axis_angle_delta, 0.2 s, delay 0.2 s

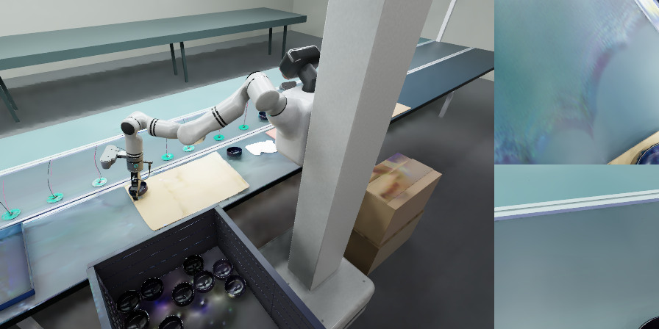R 514 -343 22, 72 -13 -68, -18 -98 0, 26. L 274 627 30, 9 17 -98, 87 -49 0, 26. Camera -635 742 790, 64 -47 -60, -59 -81 0

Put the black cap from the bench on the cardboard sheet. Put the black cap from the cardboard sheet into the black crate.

right position: -0.1 0.0 -0.1; rotation: -0.99 0.16 -0.03 0.5; gripper: 0.0
left position: 0.2 0.0 0.1; rotation: 0.34 -0.21 -0.92 0.3; gripper: 0.0
